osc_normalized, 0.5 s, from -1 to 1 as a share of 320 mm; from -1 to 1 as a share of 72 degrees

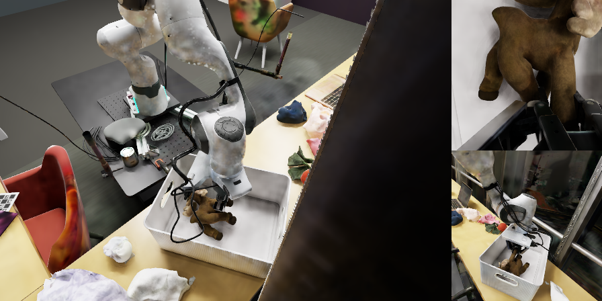R 615 -53 85, -3 -3 -100, -60 80 -1, 27. Camera 964 -311 827, -53 41 -74, 61 79 0

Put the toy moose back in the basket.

[0.000, 0.000, -0.014, -0.004, 0.000, 0.002, 1.00]
